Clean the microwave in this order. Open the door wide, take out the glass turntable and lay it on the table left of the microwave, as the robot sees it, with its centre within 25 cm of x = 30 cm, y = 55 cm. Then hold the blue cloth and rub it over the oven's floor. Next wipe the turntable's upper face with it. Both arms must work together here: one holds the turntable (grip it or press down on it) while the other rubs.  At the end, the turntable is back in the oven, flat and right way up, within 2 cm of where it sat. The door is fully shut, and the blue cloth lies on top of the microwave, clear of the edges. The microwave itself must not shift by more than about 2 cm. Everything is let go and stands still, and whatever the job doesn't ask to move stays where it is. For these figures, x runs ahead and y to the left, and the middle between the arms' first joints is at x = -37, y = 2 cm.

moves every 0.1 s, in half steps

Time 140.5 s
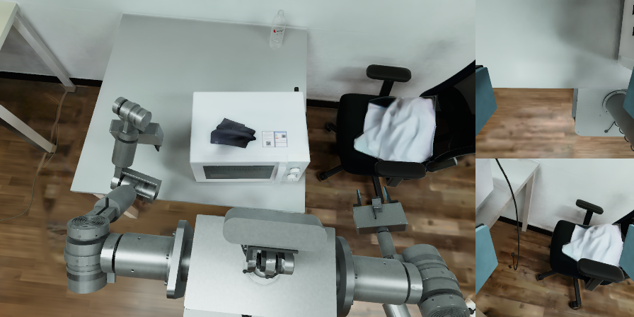C568 R625769331508539592596471504082e622741200 L422764371499600502600501491082e415739329

R482498518499496506500 L471492495504500500500
R467496534495494513500 L439482492508500499500
R445490554492494517495 L410476489510500499500
R425486568490490521495e570546617 L392470485512500499500
R415482573488492521493e551548644 L390468483512500499500
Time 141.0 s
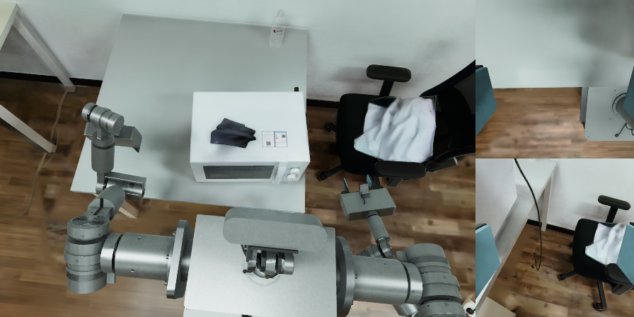C568 R610769343497547588598485511078e633750221 L403759368501600510599500489082e401738326

R403478578486494522495 L390468485512498499500
R418474565482496520495 L410474487510498499500
R441472550477496514500 L431480491508498499500e437486474
R465476534471492513495e511498648 L461490496e454490481
R484480522465490514500e533478641 L486498497
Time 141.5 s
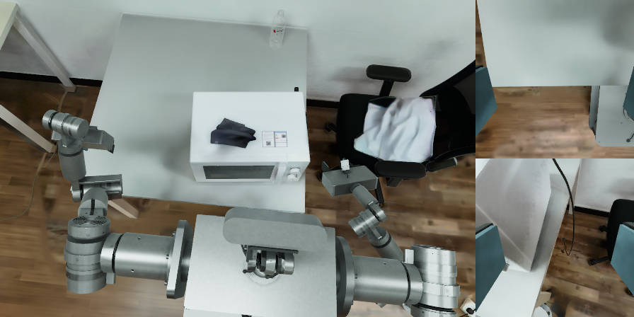C568 R592765355483564575598504519071e632758258 L385754365502599516599500490082e386735321

R501474514465490510495
R499466508465486510500
R481452494468492503492
R466438481472498497493 Le481496492
R424444464477502492500 Le479494490
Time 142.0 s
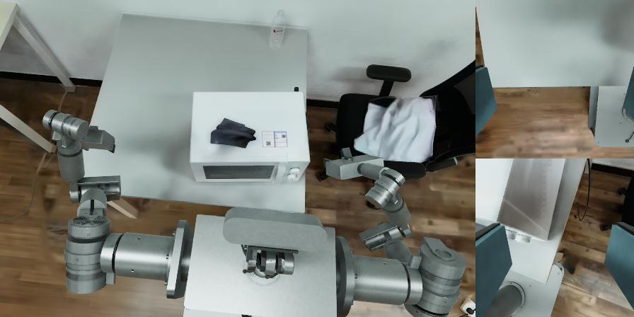C568 R588754353478585547597513521062e628746294 L386754365502599516599500490082e385735320

R399454454485506487500 L496498498
R378486452493506487500
R373510459499512488500
R388522469497512490500
R399524480493510491500 Le477494488
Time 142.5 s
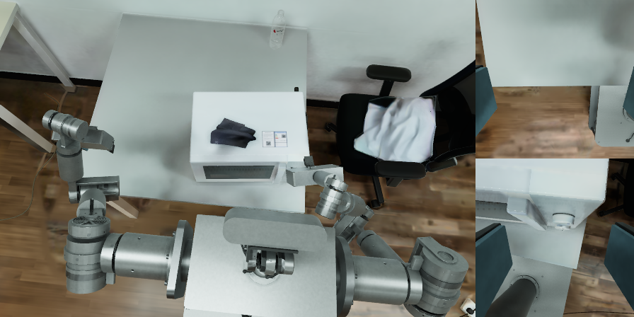C568 R558753343493590543599502511062e599740305 L386754365502599516599500490082e384735319

R424520488493510493500 Le474492487
R447514491496506496500 L496500498
R473506495e491486513
R494502497e507490513
hold
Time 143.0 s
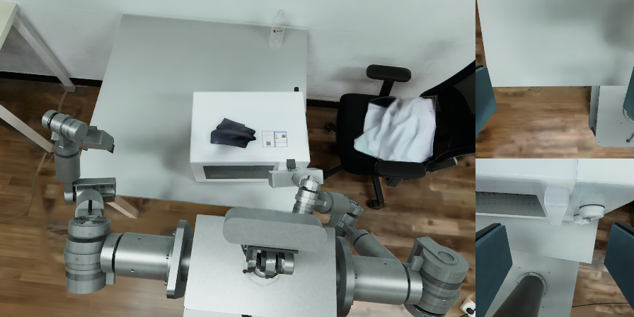C568 R548756342497591541600500508062e591737305 L385754365502599516599500490082e381734318

hold
hold
hold
hold
hold
L496502496e495502492
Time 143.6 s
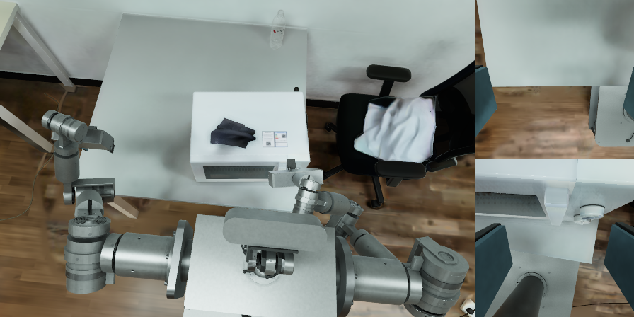C568 R548756342497591541600500508062e591737305 L385754365502599516599500490082e380733317

L481508488500496500500e480502480
L460514478498488500500e462498462
L438516466496484502500e444492445
L423512456496482504500e431482433
L413504451496478504500e421468420
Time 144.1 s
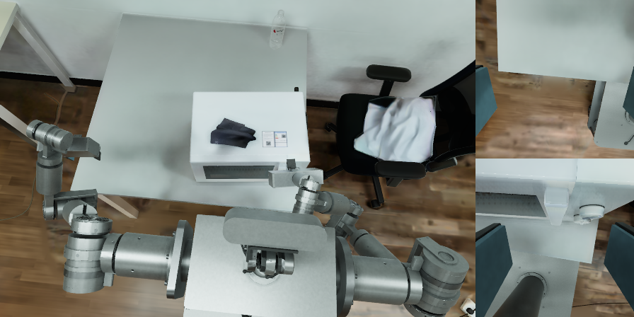C568 R548756342497591541600500507062e591737305 L373757358499599515600500500082e369732307

L411492451499478506500e419450418
L411476453499482510500e419430416
L422460462501484512500e424410427
L439446478503488514500e434394440
L467438493501496514500e448382463
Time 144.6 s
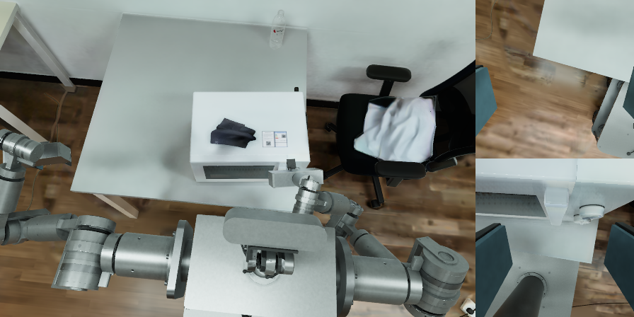C568 R548756342497591541600500507062e591737305 L352747349489598516598509518082e348709287

L493432511501502512500e462372486
L527440525503508508500e477372506
L558452534500512504500e493380527
L584470536496516500500e507394548
L602488532492520497500e518408562
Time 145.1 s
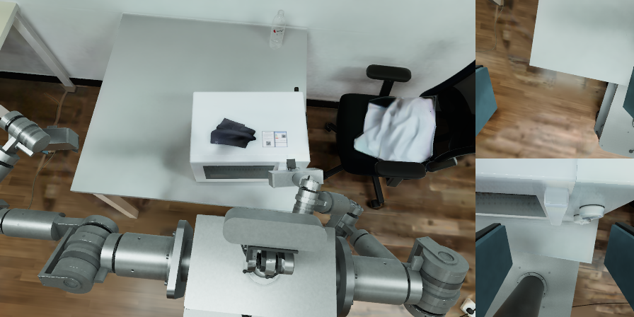C568 R548756342497591541600500507062e591737305 L367735357488598518599510508082e344678291

L615502524491520493500e527428568
L620512512489520491500e533446569
L611520505489518491500e533464563
L596520496489514491500e530476555
L573518490491510493500e524486540
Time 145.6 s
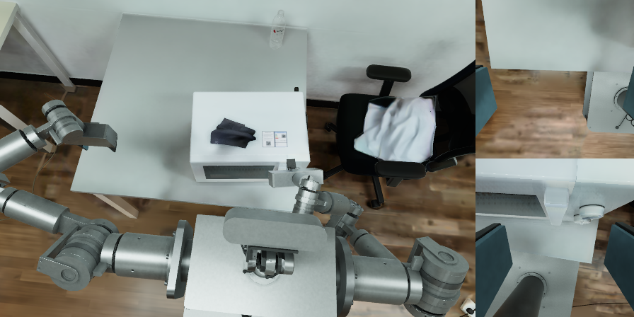C568 R548756342497591541600500507062e591737305 L394737359498599510600502493082e351666306

L542510494494506497500e514492523
L514504497e505498508
hold
hold
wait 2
R499510506492502499500
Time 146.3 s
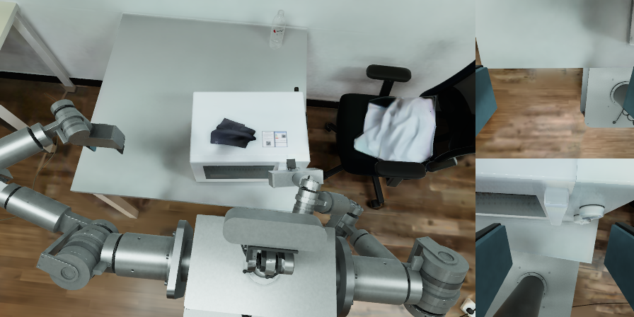C568 R548757342497592539600500507062e591736306 L399739358500600508600500490082e353665310

R497520514484504498500
R498528522476506498500
R497534526472506499500e518466538
R497538528472506499500e524462542
R503538530474506499500
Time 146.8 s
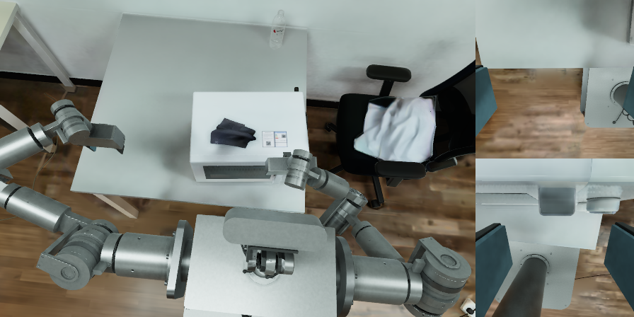C568 R547766348500599516600500502062e593731312 L399739358500600508600500490082e353665310

R502538522482504500500
R501538514490502499500
R501536508492500499500e517490512
R501532506494500501500e520488514
R507516507498500498460
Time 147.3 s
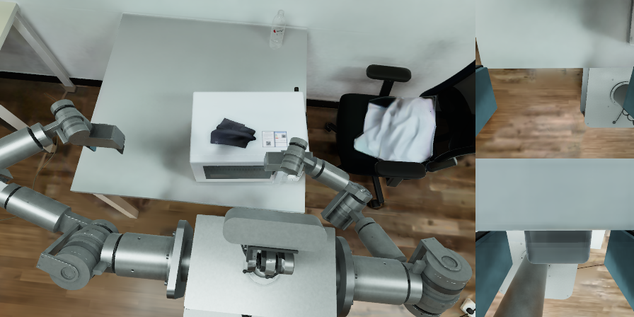C568 R547775351499600507600500500054e595728314 L399739358500600508600500490082e353665310

R502504500500500498460
R500500500500500500474
R498500500500500502492
R500500500500500500494
R502500500500500500494
R500500500500500500494
R500500500500500500504
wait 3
R499500490500502500500
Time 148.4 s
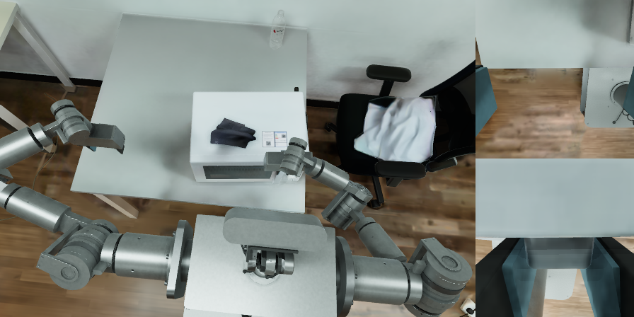C568 R547775351499600508600501500027e596729314 L399739358500600508600500490082e353665310

R498500480500506500500
R494500462500512500500
R491500451498514500500e501512490
R486500443498516500500e499510492
R488500445502518498500 Le498514500
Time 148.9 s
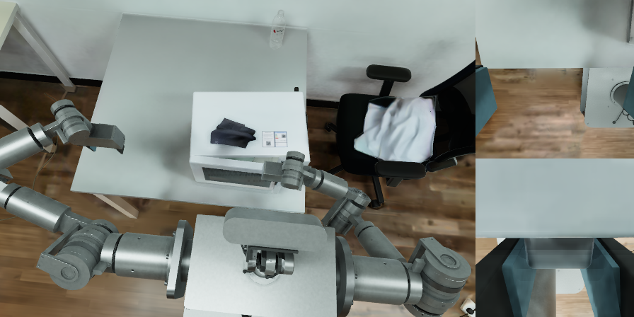C568 R545775339500600507599501486027e595732311 L400739358500600508599500490082e353665310

R482502442500516500500 Le496518500
R478502440500516500500
R478500442500516500500e482508486
R476500442498516502500e485504491
R479500456500512500500 L522502502500504500493
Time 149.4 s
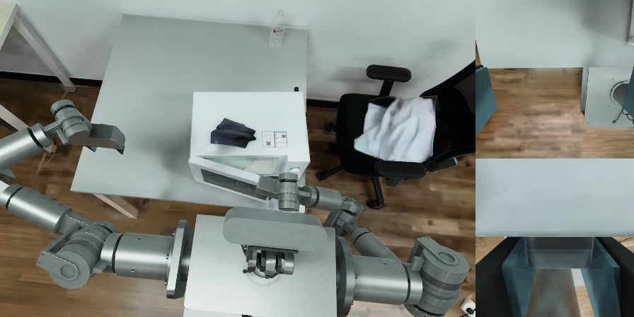C568 R540775326501600507595501470027e590736307 L400739358501600508599500490082e353667310

R483498468500510500490 L547504503498510500493
R492500481500504500515 L573508505496516500483
R497500494500498500516e510486519 L593512505496518500485e555490569
R500498500500500500516e515478527 L608514499496520502477e568492577
R504496504502500498508 L620518496496522502481
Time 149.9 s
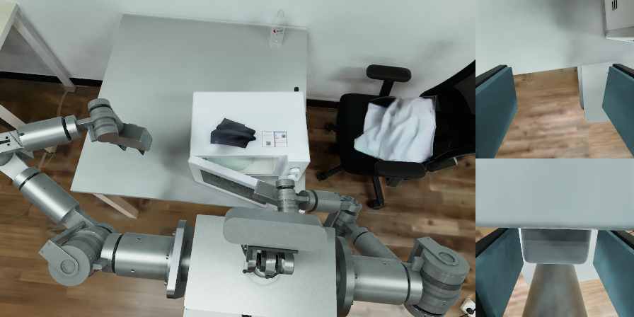C568 R538775321502600507594500466048e589734308 L423742359500600505597501475052e368662326

R500472502 L624518495498524502476
R498448500 L626518493498526502481
R501430506e490454537 L626520491498526502475
R505418510502496502500e495440545 L628520491500524502480
R522430534508486499500 L626520489500522502484
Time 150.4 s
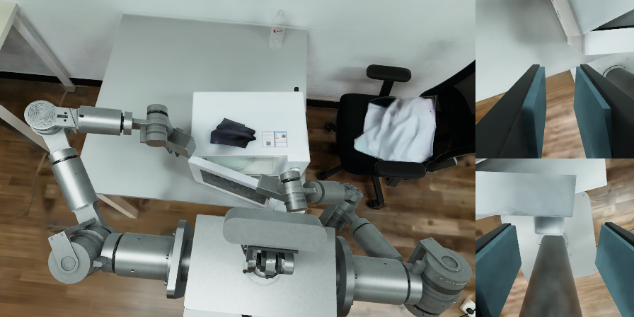C568 R540759323502600508595500469050e589725315 L456747358499600505589503454013e398658343

R534446553510480499500 L627520487500524500490e620518536
R554456575514470501500 L629522487500524500500e621524526
R568466592518464500500e586466537 L629522483500524500500
R574468599522464498500 L625522481500522500500
R574466599524464500500 L623522479502522500500
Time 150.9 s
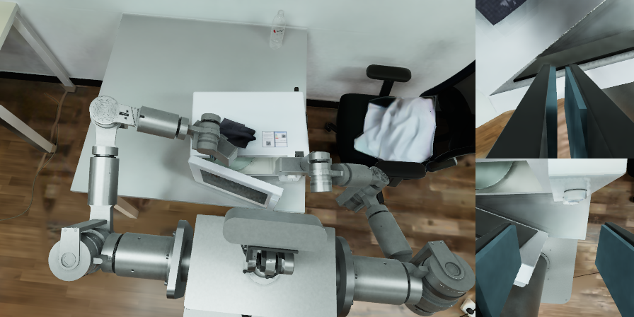C568 R555748344498597524600502502050e606716323 L490752356499600507578505437005e429662348

R573464601528468503505 L609518481502520500500
R571462605535472504505e581518486 L596516480500516500500
R562464596539478510509e569544469 L571512485500510498500
R551468587544484516508 L551510485500508498500
R544476574540490514509 L527506489
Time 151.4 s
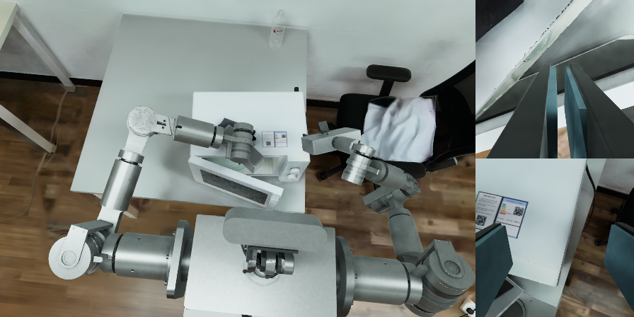C568 R571737371481581556596505526064e629721318 L509755354500600509570506429005e448666344

R541480564536492514507e555550450 L509502491
R529484547527492511506e530548455 L503500494
R522492534519496508500 L505500493
R510496519511498505500 L505500493
R506502503 L502500496
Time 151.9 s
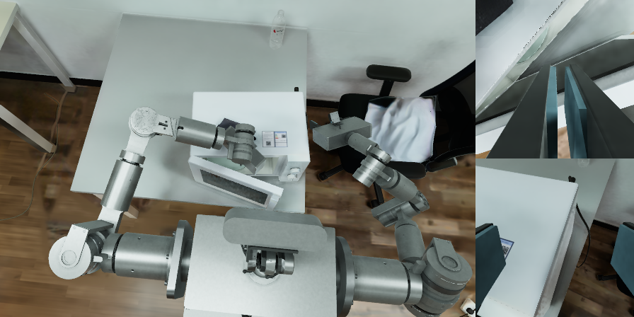C568 R576734381472567569594506532071e638729310 L510755353501600508570505429005e449667344

hold
hold
hold
L500526500
L500552502
L496564496
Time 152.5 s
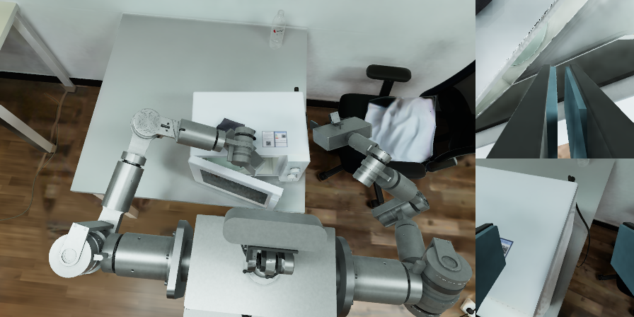C568 R576734381472567569594506532071e638729310 L510762353501600508570505429005e449670345

L493566493498502500500
L479542470496508502500
L466522447494512505500
L455506438490516505500
L445500435489520507500e461508512
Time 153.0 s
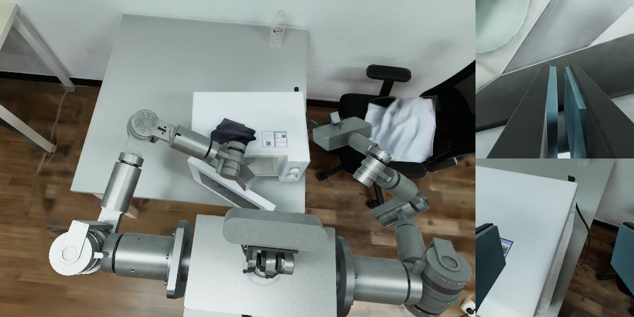C568 R576734381472567569594506532071e638729310 L503771343499600504564503423005e446674346

L434500444487524507500e453510515
L428502449483526506500
L424500462484526506500
L419500470484526504500
L432500485484520504500
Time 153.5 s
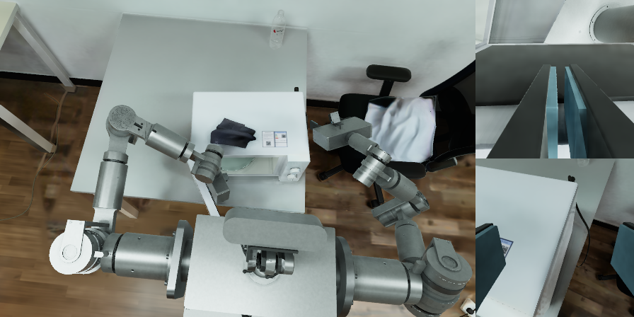C568 R576734381472567569594506532071e638729310 L484770331493599491542494409005e431676350

L441500492486518503500
L451500497490516501500
L458500500490514501500
L464498504490512501500
L466500505492510501500
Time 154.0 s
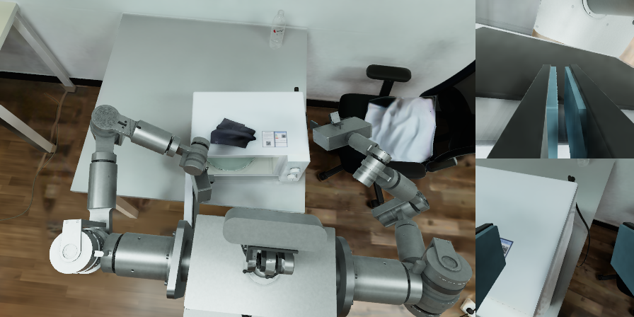C568 R576734381472567569594506532071e638729310 L471770330489598481528485405005e421677351

L501502510504510500500
L535502512516508498500
L546520521526512495500
L545538530530516495500e546526499
L544556534536518494500e550544497
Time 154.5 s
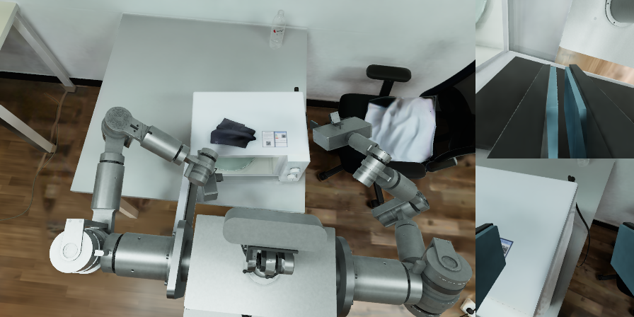C568 R576734381472567569594506532071e638729310 L479776337491600503516505401005e429681350

L544570536540518494500
L538570534542518496511
L537568530542516496511
L537568532540514496513
L536568535542514496509
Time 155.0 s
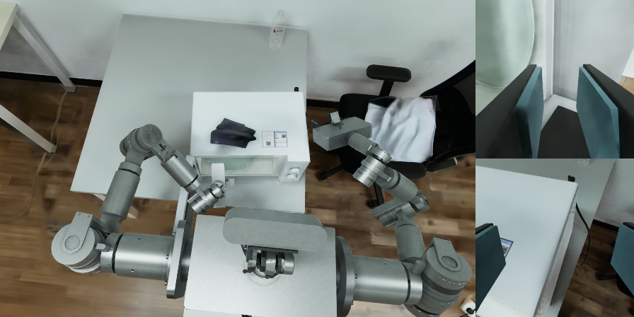C568 R576734381472567569594506532071e638729310 L489792347498592539503540408021e443695347

L534562535542512498510e540594462
L534558537542510498507e538596454
L533550531536506498500
L531538529532504501500
L526524521524502502500
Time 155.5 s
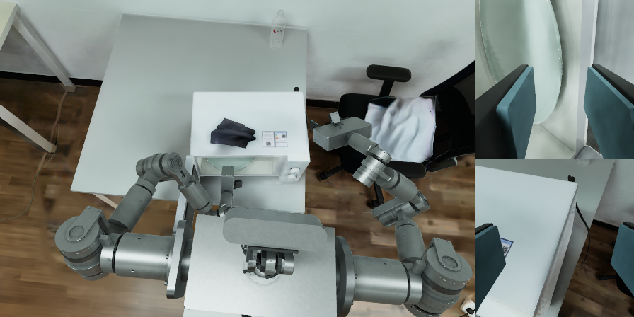C568 R576734381472567569594506532071e638729310 L498806358504570571497571430030e454716335

L521516510516502502500e510548465
L513508505508502501500e494534481
L500508496
hold
hold
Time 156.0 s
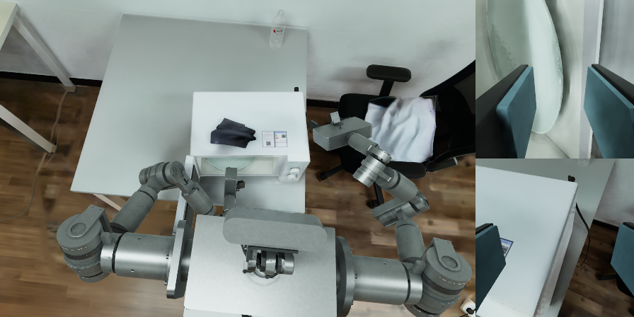C568 R576734381472567569594506532071e638729310 L501808359504565576496576435030e455723331

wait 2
L493504511506500499500
L486510520510500499500
L481514526512498501500
L481514530516500500500e478538484
L490512523514500499500e478540480
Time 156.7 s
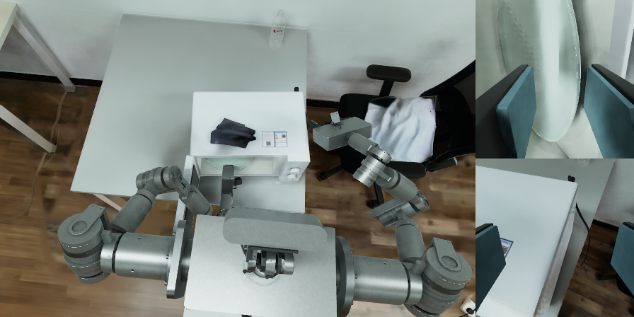C568 R576734381472567569594506532071e638729310 L498810365505557582496582443030e453727329

L496512517512498499500
L500508516512500499500
L499506514510500499500
L501502508
Le492508497
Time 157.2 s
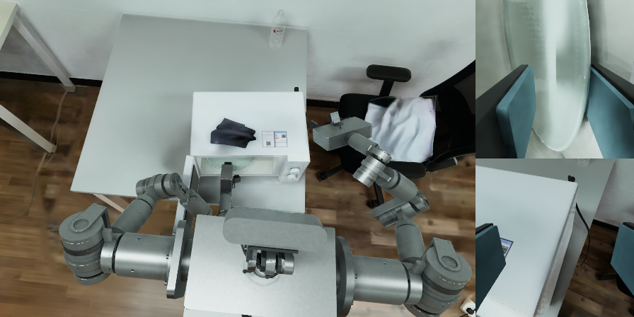C568 R576734381472567569594506532071e638729310 L497812369505549587497587451030e453732325

Le490506499
hold
hold
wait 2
L500502502
L500502504
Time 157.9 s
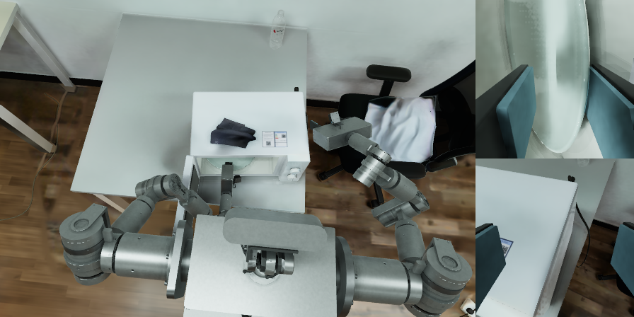C568 R576734381472567569594506532071e638729310 L497812369505549587498587451030e452733324

L500502504
L500502504e486512497
L500502504e483514496
L496504504
L498500504
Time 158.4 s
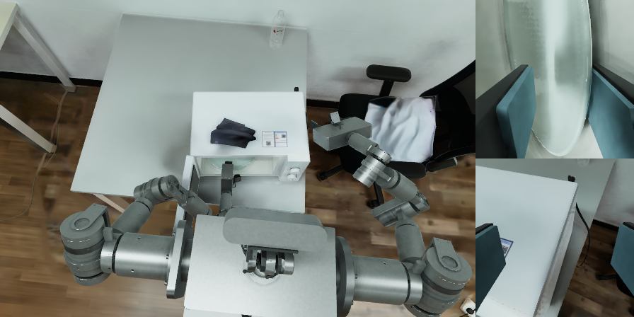C568 R576734381472567569594506532071e638729310 L497813370505549587497587451030e450734324

L500500504
L500502504
Le487510495
L500502504e487510495
L498504504
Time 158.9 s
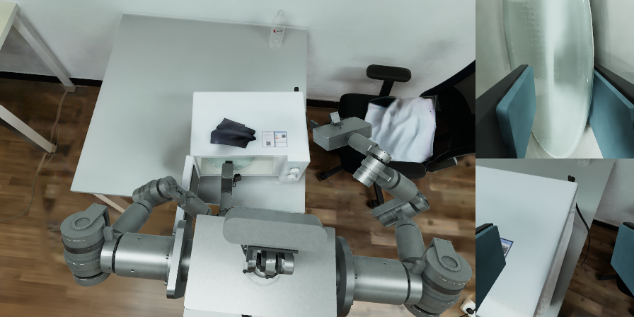C568 R576734381472567569594506532071e638729310 L498813371505549587497587451030e449736323

hold
L500502504
L500502504
L500500500
hold
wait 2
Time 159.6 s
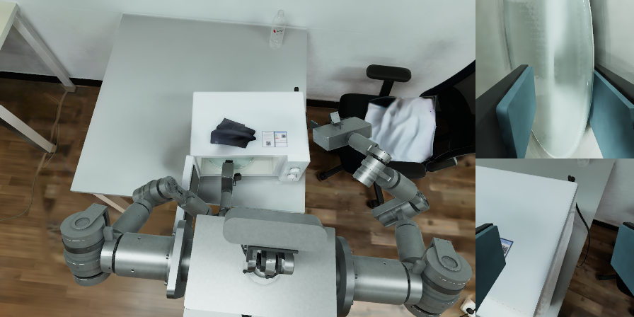C568 R576734381472567569594506532071e638729310 L498813372505549587498587451030e449736323

L500502500500500500487
L500502502500500500487
L500502500500500500477
L500502498500500500481
L500504498500500500495
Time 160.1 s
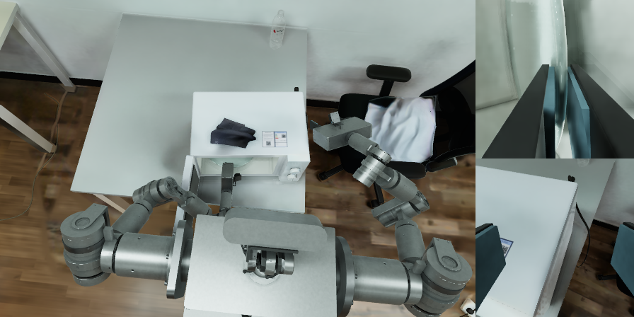C568 R576734381472567569594506532071e638729310 L498813372505549587497587451006e449736323

L500506500500500500495e491512491
L500504500500500500495e491510493
L498504498
hold
hold
L501488488492500501495
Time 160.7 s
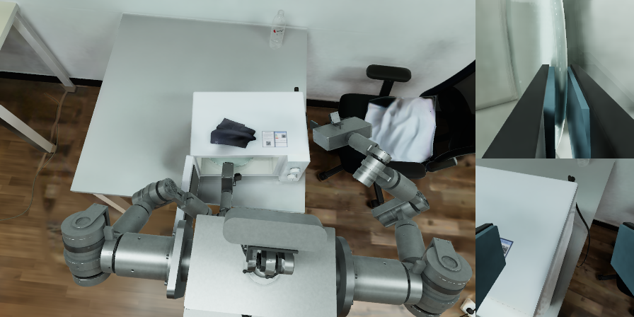C568 R576734381472567569594506532071e638729310 L498813371505549587497587451006e448737322

L504474476484500502495
L508468475484500502495
L509466473486500501496
L515460466488500499496
L518454464492500499496
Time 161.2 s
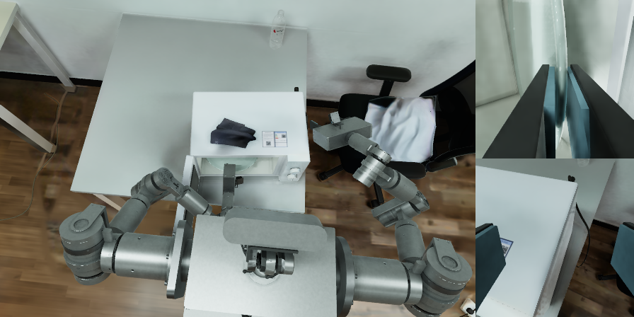C568 R576734381472567569594506532071e638729310 L499805363503561579497579439006e446731328

L521450466494502501496
L519444470494500501496
L512438481e499488508
L507434489498500498496e493488513
L503446492
